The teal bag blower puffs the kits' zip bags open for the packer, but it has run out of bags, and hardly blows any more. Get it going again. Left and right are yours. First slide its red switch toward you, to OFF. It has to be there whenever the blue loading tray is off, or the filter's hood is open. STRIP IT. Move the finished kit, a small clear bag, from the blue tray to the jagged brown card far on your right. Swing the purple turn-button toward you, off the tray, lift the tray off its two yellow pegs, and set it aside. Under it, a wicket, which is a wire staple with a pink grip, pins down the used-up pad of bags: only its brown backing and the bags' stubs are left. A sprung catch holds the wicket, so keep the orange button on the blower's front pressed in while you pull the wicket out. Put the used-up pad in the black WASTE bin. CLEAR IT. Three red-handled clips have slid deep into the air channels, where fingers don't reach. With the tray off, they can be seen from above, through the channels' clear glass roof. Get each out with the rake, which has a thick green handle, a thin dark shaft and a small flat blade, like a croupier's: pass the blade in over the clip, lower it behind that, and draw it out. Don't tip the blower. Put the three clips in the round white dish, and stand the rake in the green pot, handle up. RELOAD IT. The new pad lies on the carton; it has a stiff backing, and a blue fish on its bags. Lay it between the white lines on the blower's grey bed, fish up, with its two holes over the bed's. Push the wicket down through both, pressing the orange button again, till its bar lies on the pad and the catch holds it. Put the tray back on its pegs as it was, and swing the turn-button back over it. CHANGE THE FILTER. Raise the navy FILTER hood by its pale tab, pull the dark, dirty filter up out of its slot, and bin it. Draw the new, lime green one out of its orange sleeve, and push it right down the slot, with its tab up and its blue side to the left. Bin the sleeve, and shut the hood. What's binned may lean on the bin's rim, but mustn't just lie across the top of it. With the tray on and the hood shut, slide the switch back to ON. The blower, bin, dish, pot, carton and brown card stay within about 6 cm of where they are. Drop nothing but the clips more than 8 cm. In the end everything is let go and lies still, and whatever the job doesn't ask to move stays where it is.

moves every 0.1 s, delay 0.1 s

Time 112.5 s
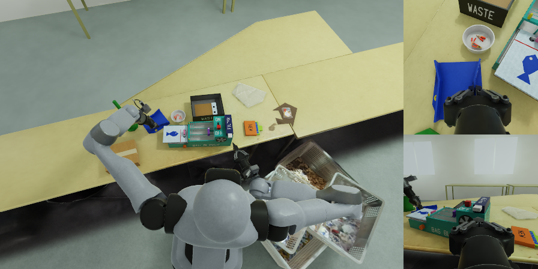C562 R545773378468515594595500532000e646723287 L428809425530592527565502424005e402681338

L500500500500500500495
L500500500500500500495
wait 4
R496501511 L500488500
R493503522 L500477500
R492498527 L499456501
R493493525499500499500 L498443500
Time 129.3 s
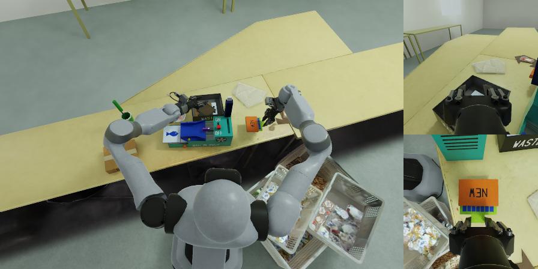C562 R595787422476597502501498600035e618690336 L504770454560546565574500432047e408693345

R478442483501502504490 L492454457518507511500
R469446477501502505490 L498472445522510514500
R466450473501502505490 L501481444526510516500
R456456473500501505490 L503491441526511516500
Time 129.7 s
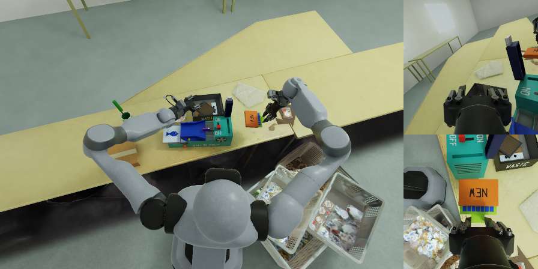C562 R588767415472596503505498600035e624679328 L500756440558538572564534431047e397684334

R451460476501501506490 L503492441526511516500e478500475
R444470481501501505490 L501494443526510517500e479503475
R441477486501501504490e493482499 L501493443526510517500
R435486492500500503490e485484510 L501492444526510517500
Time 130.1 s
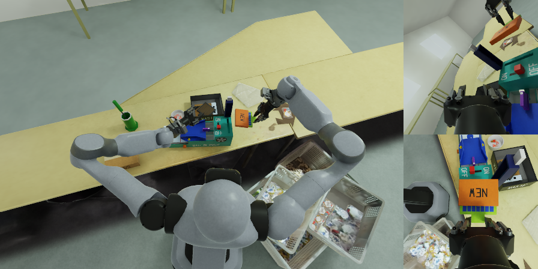C562 R565752405464593505509498600036e626672323 L500752416561521576535579449047e388683323

R436493496500500502490 L500493445525510517500
R437497497500500502490 L499494446525510517500
R440498497500500502490 L498493447526510517500
R454498497 L502495458521508514500
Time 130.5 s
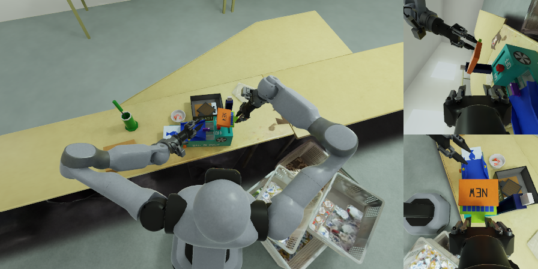C562 R543749404462592506511498599036e620668327 L500749397567511573508597478047e384683316

R467499498500500502490e484490509 L506497470517506511500
R483499500e488486503 L512498488511504507500
R497500499 L517502502504502503500e511501521
L513501504e507504514
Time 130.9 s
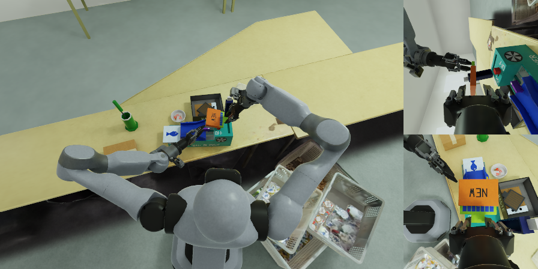C562 R531749403460592506511498599036e614665331 L503748389571506570493600499047e383682314

L504501502
hold
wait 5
L509501508500500501500
L518502516501501502500
